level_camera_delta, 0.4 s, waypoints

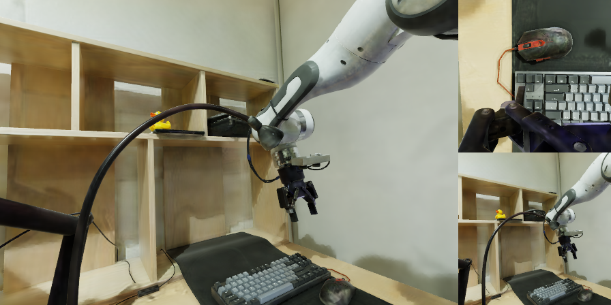R 224 169 627, 19 96 -18, -84 6 -53, 88. Camera 370, 0 -7 100, 100 5 0

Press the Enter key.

R500501502500500500501
